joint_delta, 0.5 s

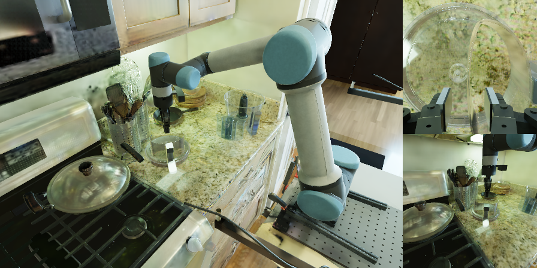R joints -177 -67 90 -113 -90 129, 620 163 157, -1 0 -100, -80 60 1, 30. Camera -47 757 755, 51 -63 -59, -78 -63 0

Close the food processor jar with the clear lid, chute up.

R501510512477500500500
